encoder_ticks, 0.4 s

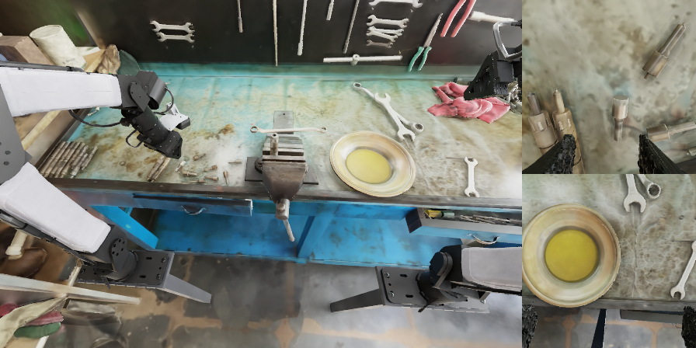R joints -13 77 99 -85 -7 -12, 275 -387 313, 46 2 -89, 2 -100 -2, 94. L joints -6 95 61 -47 1 17, 315 313 64, 16 -4 -99, -41 -91 -3, 42. Camera -87 2 563, 56 6 -83, 7 -100 -3
1903,2928,3170,1086,1970,1912,94,1977,3126,2742,1515,2056,2245,42

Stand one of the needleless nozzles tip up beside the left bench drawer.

1903,2928,3170,1086,1970,1912,94,1971,3133,2739,1510,2045,2250,42
